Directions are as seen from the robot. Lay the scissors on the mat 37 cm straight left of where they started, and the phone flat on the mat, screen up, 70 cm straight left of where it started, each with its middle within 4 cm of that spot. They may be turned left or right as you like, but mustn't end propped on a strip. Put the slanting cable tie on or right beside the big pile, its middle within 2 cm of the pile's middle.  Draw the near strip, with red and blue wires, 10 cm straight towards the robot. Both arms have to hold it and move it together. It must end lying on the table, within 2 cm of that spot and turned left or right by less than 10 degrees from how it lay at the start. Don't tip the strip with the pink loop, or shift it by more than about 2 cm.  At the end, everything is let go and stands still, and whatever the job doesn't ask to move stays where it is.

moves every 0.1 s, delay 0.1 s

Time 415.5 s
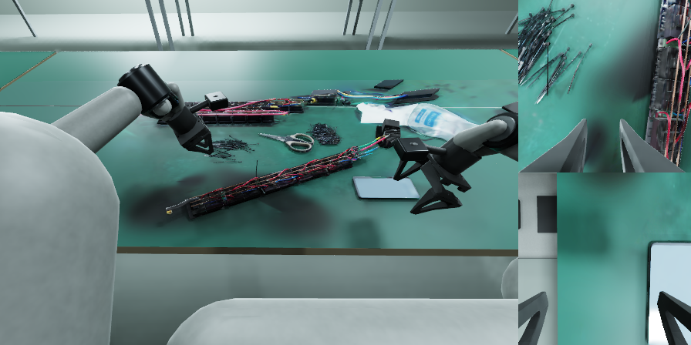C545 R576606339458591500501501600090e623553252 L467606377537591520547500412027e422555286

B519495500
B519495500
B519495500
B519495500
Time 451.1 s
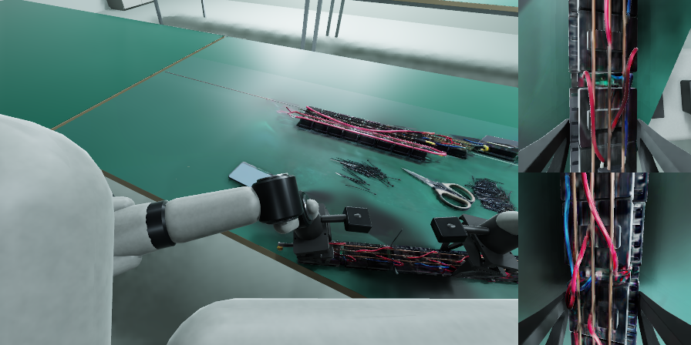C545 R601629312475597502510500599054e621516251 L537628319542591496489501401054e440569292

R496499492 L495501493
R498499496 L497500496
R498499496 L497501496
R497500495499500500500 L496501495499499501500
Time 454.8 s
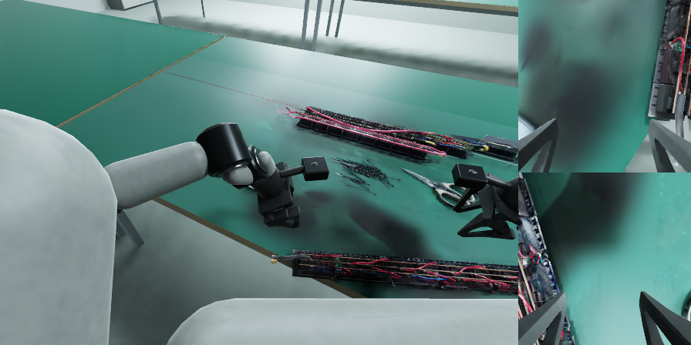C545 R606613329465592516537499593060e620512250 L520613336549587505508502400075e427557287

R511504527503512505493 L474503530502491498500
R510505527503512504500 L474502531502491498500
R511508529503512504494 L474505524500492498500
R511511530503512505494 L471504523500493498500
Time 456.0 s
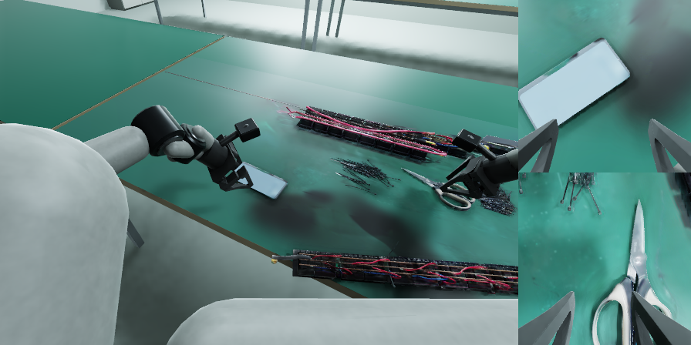C545 R621621362462583541571498570046e621534267 L493610363555579526539503408075e419554280

R505520520500504503500 L467502516501487497500
R502517515499503502500 L467501516501488496500
R503513511499502501500 L466501516502488496500
R501508507 L470502513502489497500
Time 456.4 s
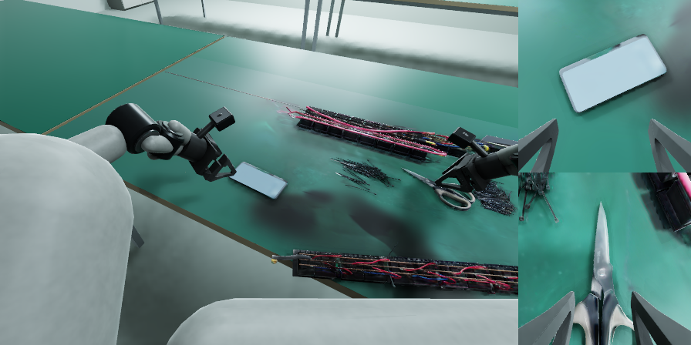C545 R624626371462582544575500566046e619543273 L481608371555575537554502416075e417553277

R499505501 L475502510501491497500
R499504498 L477502509500492498500
R501504498 L481501508501494499500
R501504498 L485502506501495499500
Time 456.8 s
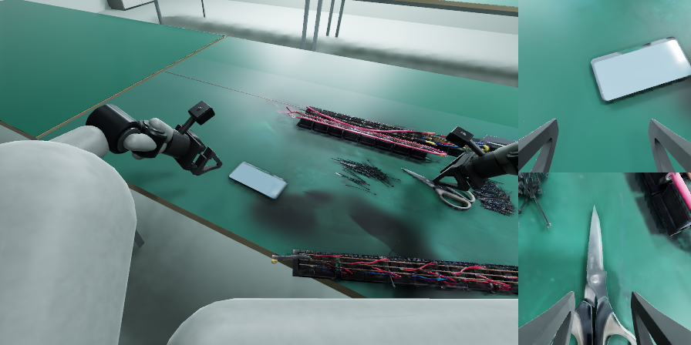C545 R624627372462581544576500565046e618545275 L473607375554572544563501422075e416553275

R501504498 L490503504500496500500
R501503498 L490503503500497500500
R500502499 L491502503500497500500
L490502504500496500500
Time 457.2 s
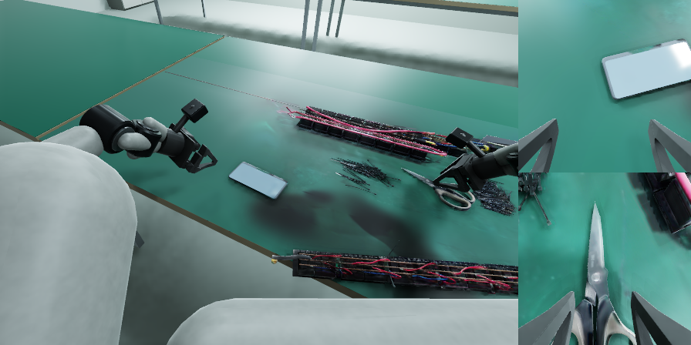C545 R624628372462582544576500566046e618545275 L469607377553571546566500425075e416553275

L490503503500496500500
L490503503500497500500
L490503503500497500500
L494503502
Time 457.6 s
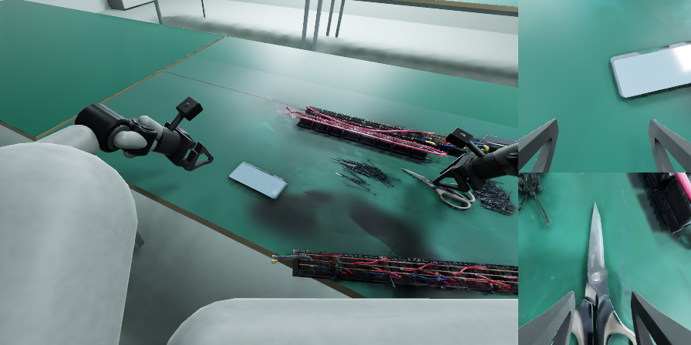C545 R624628372462582543576500566046e618545275 L467607378552571548568500427075e415553274

L497504500
L497504500
L497504500
L497503500
L497503500
L498503500
L499502500
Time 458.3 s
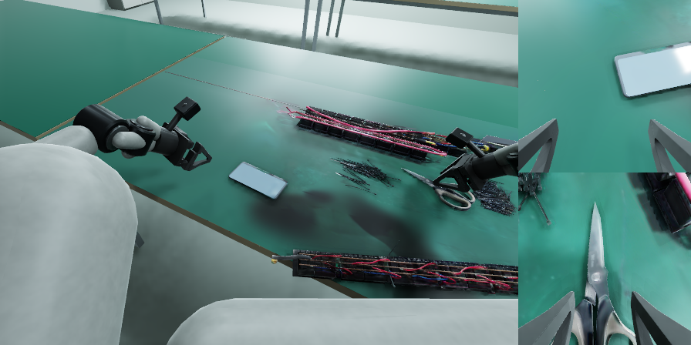C545 R624628372462582543576500566046e618545275 L466607379551570549569500428075e415553274

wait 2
R499503500
R497504501501500500500
R495506501
R494507502
R494506502
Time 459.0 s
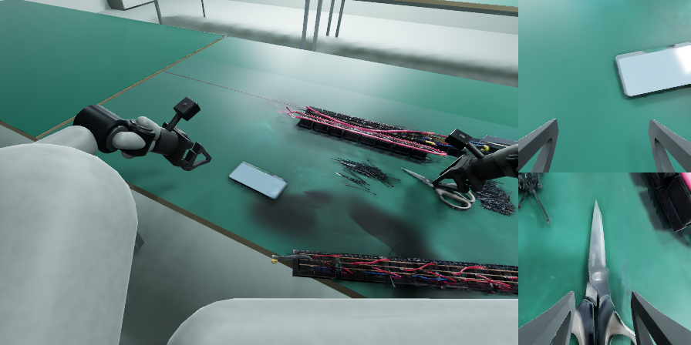C545 R624629372462582543575500566046e618546275 L465607379551570549569500428075e415553274

R494506502501500501500
R497506500
R497506501
R499505501
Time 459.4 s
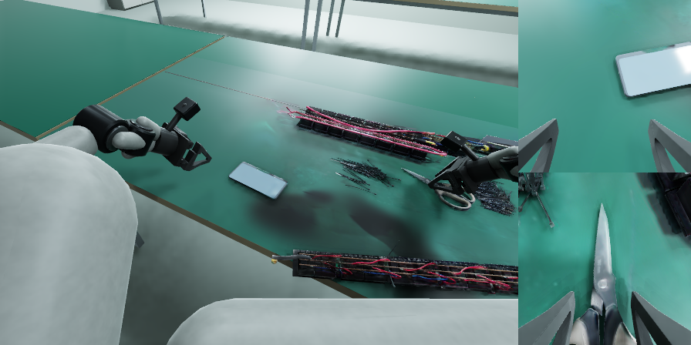C545 R622630372461581543575501566046e618547275 L465607379551570549570500428075e415553274

R499505501
R501505501
R501505501
R501504502
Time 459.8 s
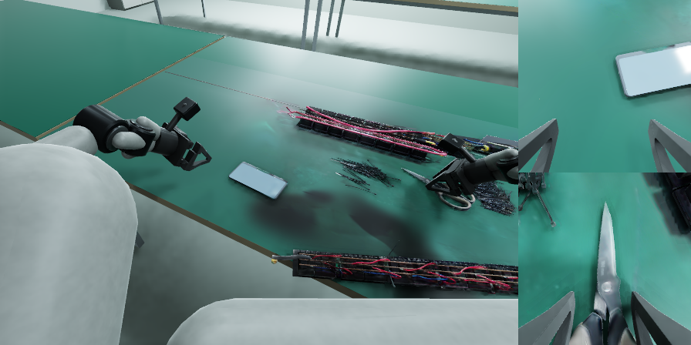C545 R621632372460581543575501566046e618548275 L465607379551570549570500428075e415553274

R502505501
R501505501
R500506500
R500507500
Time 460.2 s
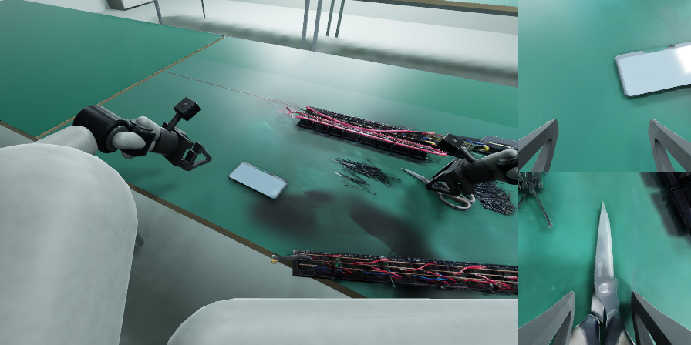C545 R621632372461581544575501566046e617548276 L465607379551570549570500428075e415553274

R500500500
R500500500
hold
hold
R501501500500500500460
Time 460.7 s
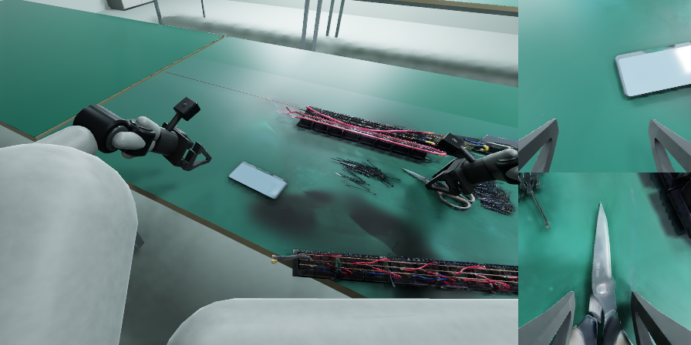C545 R622632373461581544575500566046e617549276 L465607379551570549570500428075e415553274

R501501500500500500460
R501501500500500500469
R500502499500500500480
R500501500500500500480
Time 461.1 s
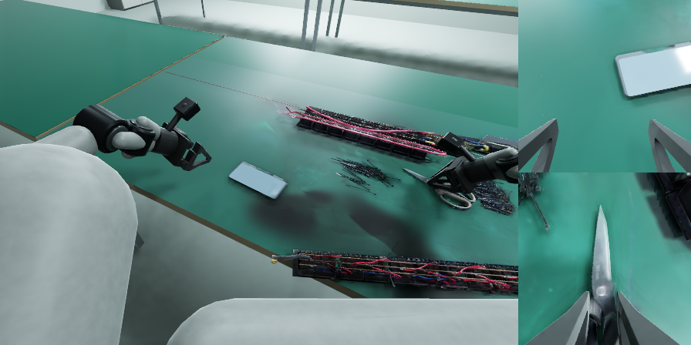C545 R622632373461581544575500566022e617548276 L465607379551570549570500428075e415553274

R500501500500500500480
R500495500
R500489500
R499480500
R496470505
R497476506
R501488505
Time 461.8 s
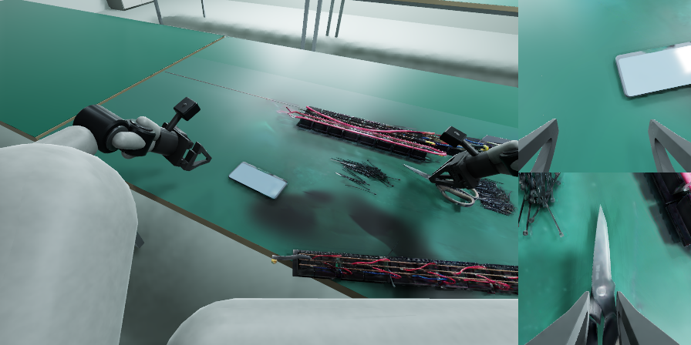C545 R620625373460581543575501566022e618545275 L465607379551570549570500428075e415553274

R503499500
R502501499
R502501500
R502500500
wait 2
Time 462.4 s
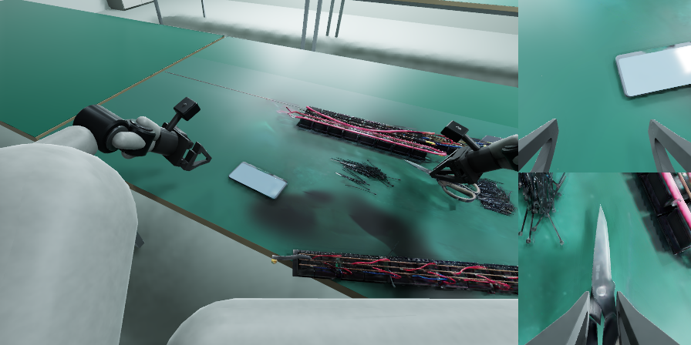C545 R620624374461581544575500566022e619543274 L465607379551570549570500428075e415553274

hold
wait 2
R491501505500501500490
R481501510500503500490
R468499517501504501490
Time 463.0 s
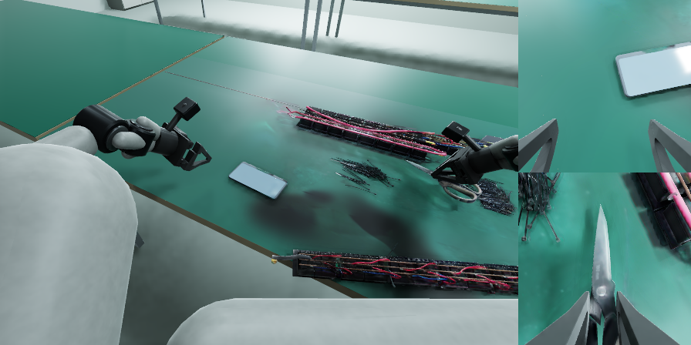C545 R621624374463582544577500564022e618543275 L465607379551570549569500428075e415553274

R458497522502503501490
R461498521501503501490
R462498520501503501490
R462498521501504501490
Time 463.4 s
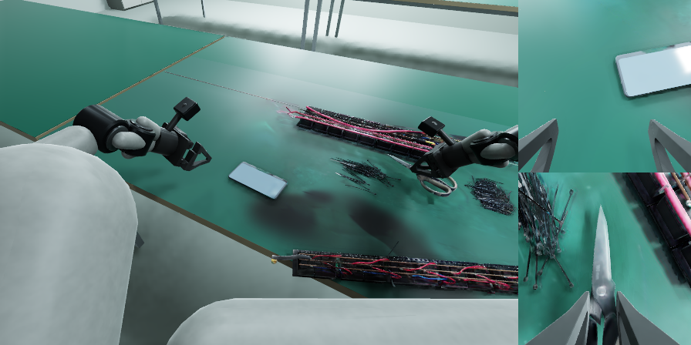C545 R609625380467582547581499559022e616546279 L465607379551570549570500428075e415553274

R459498521501503501490
R457498521501503502490
R458497522501504502490
R459496522501504501490
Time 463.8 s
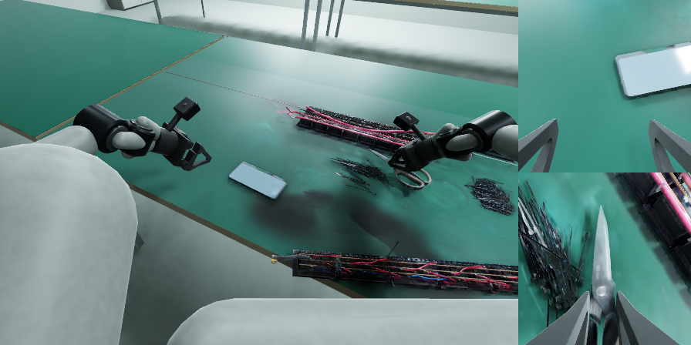C545 R596625387470582549585500553022e612550284 L465607379551570549570500428075e415553274

R460495523502504501490
R463496522501505501490
R463498521501505501490
R460497521501504501490
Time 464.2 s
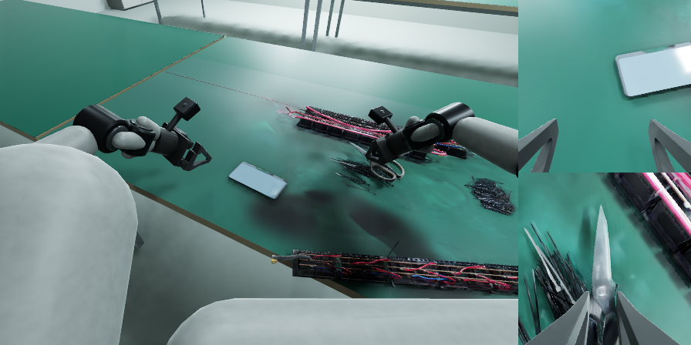C545 R582625395474582551588499547022e605554291 L465607379551570549570500428075e415553274

R459496521501504502490
R460496521501504502490
R461496521501505501490
R461497521501505501490
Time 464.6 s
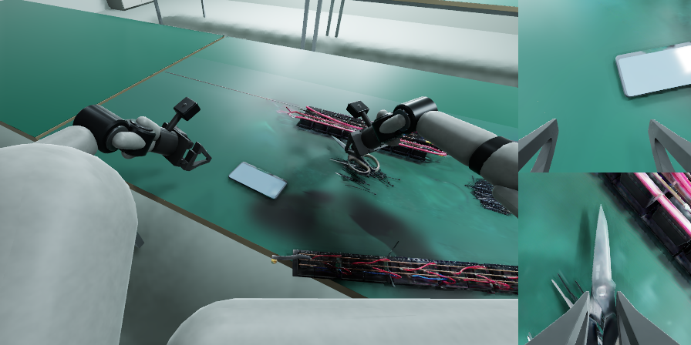C545 R569625402477581553592500540022e595558298 L465607379551570549570500428075e415553274

R460496521501505501490
R460497521501504500490
R459498521501502500490
R461498519501502501490
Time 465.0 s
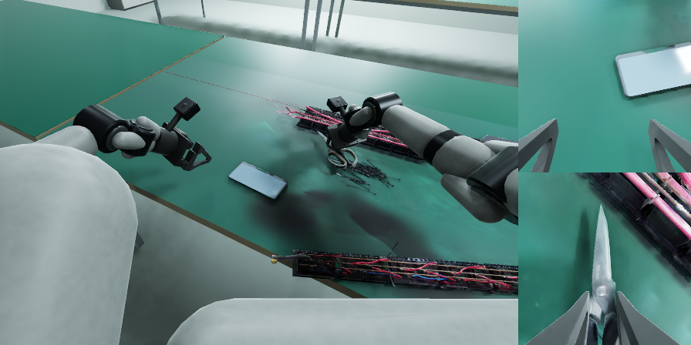C545 R557626409482582554594499533022e582560306 L465607379551570549570500428075e415553274

R471496513e472499510
R475498511e476498507
R480504509501501501490
R477506506
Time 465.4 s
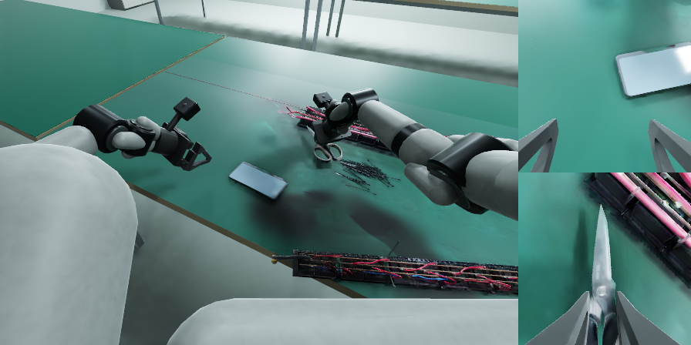C545 R549626414484581556595498530022e570558310 L465607379551570549570500428075e415553274

R477503506
R483498507
R487499505
R489502503
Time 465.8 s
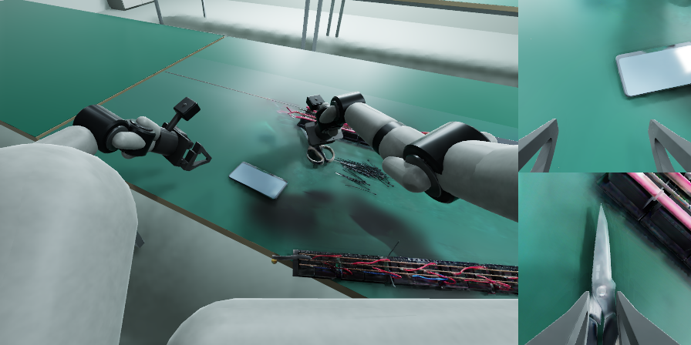C545 R545628416485581556596498529022e562556312 L465607379551570549570500428075e415553274

R490506502
R490507502
R488508500
R487507499
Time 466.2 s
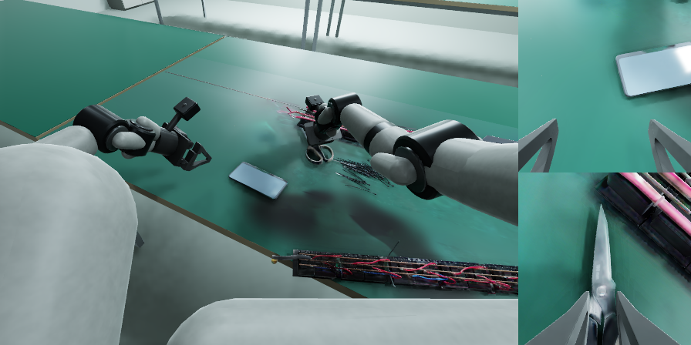C545 R545630418485581557596498529022e559556313 L465607379551570549570500428075e415553274

R490503499
R492501500
R494500500
R495501500
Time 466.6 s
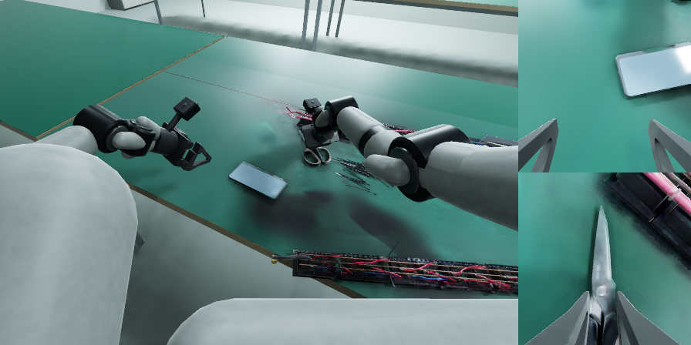C545 R543631417484581556596498529022e557557313 L465607379551570549570500428075e415553274

R495501499
R496501500
R498500501
hold
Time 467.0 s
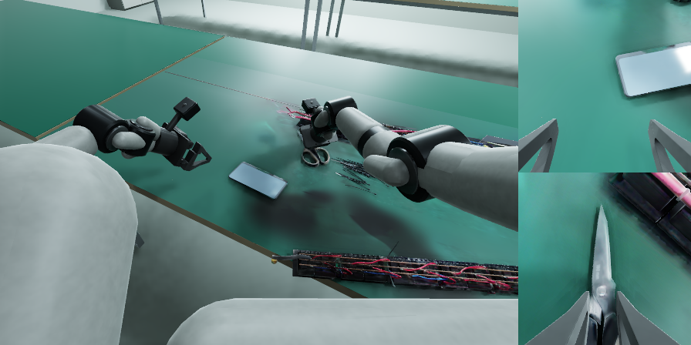C545 R542631417483581556596499530022e557557313 L465607379551570549570500428075e415553274

R497501499
R498500500
hold
hold
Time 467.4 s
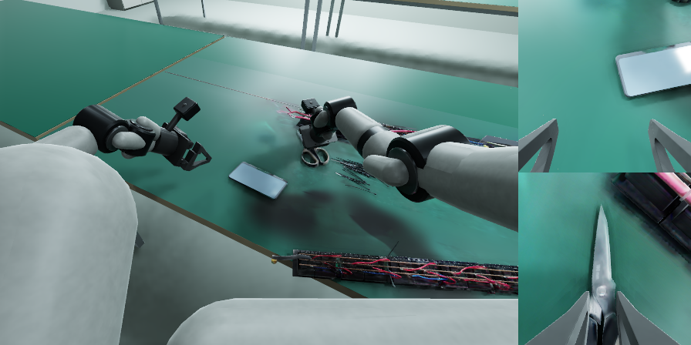C545 R542632417483581556595500530022e557557313 L465607379551570549570500428075e415553274

hold
hold
R500501500500501500534
R500501500500501500534
R500501500500500500529
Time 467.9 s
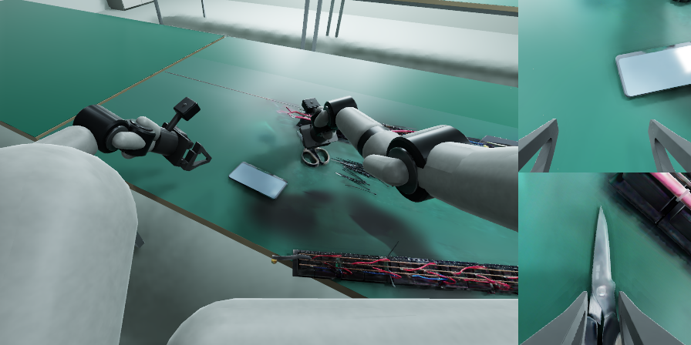C545 R542631417483581556596500530035e557557313 L465607379551570549570500428075e415553274

R500501500500500500509
hold
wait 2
R500498499
R500495499
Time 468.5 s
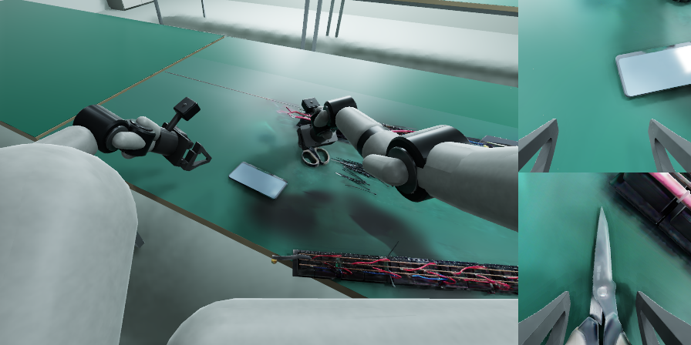C545 R541631417482581556595500530054e557556313 L465607379551570549570500428075e415553274

R504489502
R510487503
R509481500
R508474499
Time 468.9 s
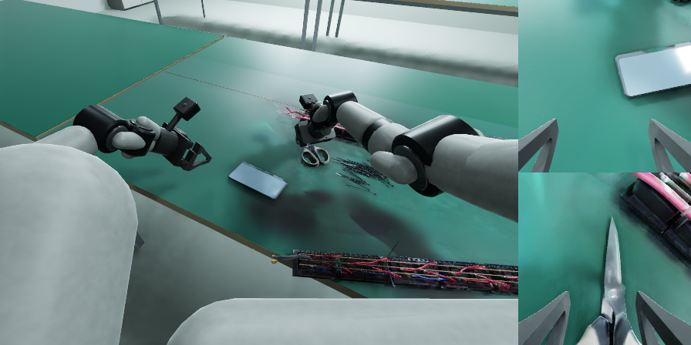C545 R539627417481581556595501531054e560554313 L465607379551570549570500428075e415553274

R515465494500501498520
R517458490501501498520
R518465486501501498524
R520474487501502498514
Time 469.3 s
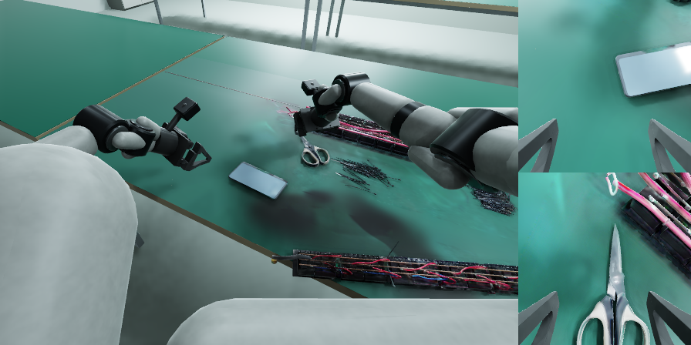C545 R540613413481581556595501531075e571550311 L465607379551570549570500428075e415553274

R514490491499502499508
R508501496
R504504498
R502503498
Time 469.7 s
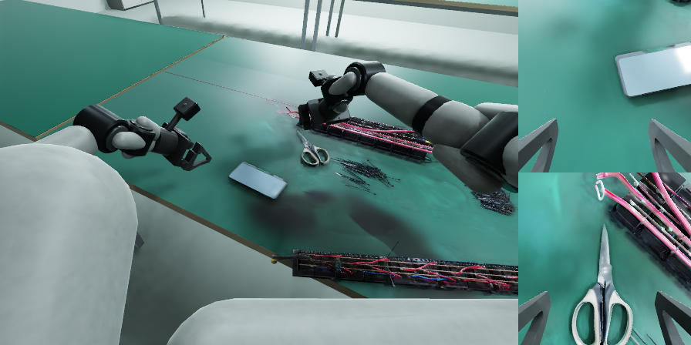C545 R543607411482580557595500530086e578550309 L465607379551570549570500428075e415553274

R502503498
R502503499
R502502499
R502502499
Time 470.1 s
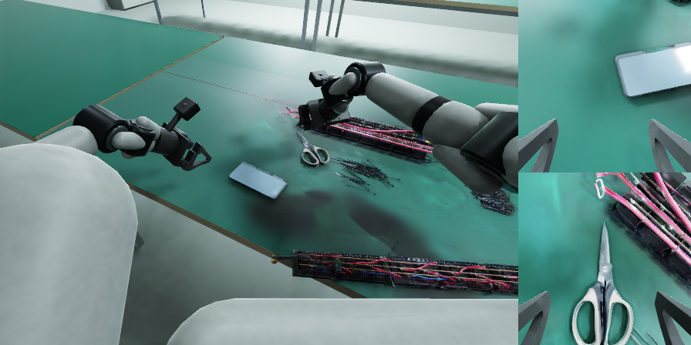C545 R543608411482581557595500530086e578550309 L465607379551570549570500428075e415553274

hold
R502502500
hold
hold
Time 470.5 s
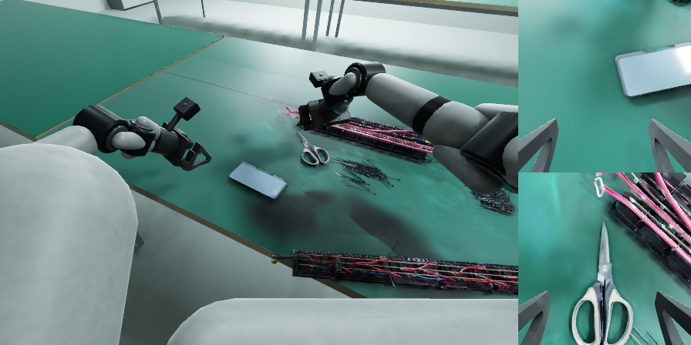C545 R543608410482581556596500530086e578550309 L465607379551570549570500428075e415553274

hold
hold
hold
hold
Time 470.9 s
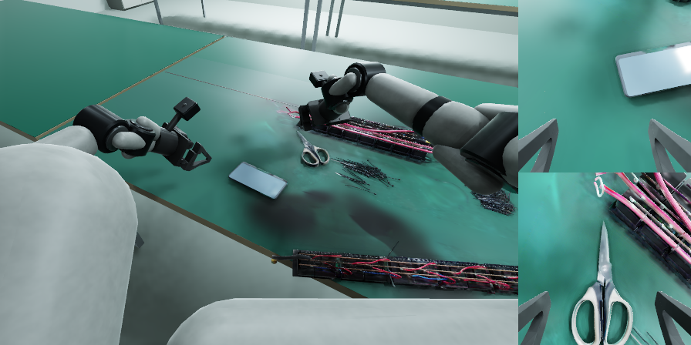C545 R543608410482581556596500530086e578550309 L465607379551570549570500428075e415553274

hold
hold
hold
hold
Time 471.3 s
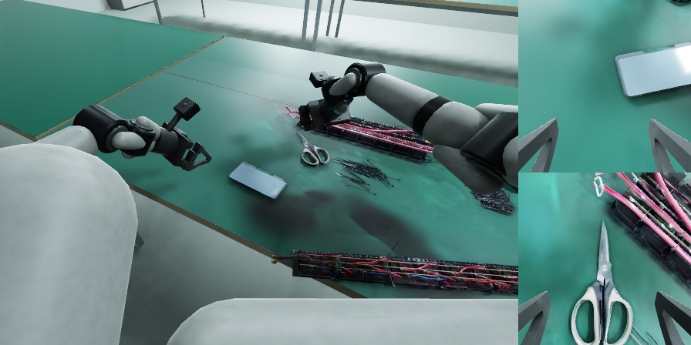C545 R544608410482581556596500529086e578550309 L465607379551570549570500428075e415553274

done
